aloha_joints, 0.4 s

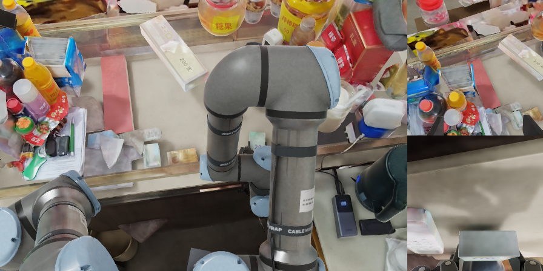R joints -80 -148 -130 -117 -88 1, 489 -295 32, 82 11 -57, -12 99 1, 54. L joints -45 -54 -111 -85 69 41, 379 290 675, 48 -3 -88, -1 -100 2, 87. Camera -52 -211 1303, 39 7 -92, 19 -98 0
[-0.780, -0.942, -1.934, -1.485, 1.208, 0.719, 0.99, -1.403, -2.576, -2.266, -2.043, -1.535, 0.022, 0.62]

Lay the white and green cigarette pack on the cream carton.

[-0.780, -0.942, -1.934, -1.485, 1.208, 0.719, 0.99, -1.402, -2.566, -2.278, -2.037, -1.533, 0.022, 0.51]
